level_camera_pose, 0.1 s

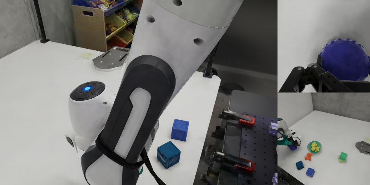R -92 594 354, 2 100 0, 6 0 -100, 75. Camera 640, 0 59 81, 100 0 0
R477649338502600500506500400075

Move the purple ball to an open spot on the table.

R476648339500600499505499400035
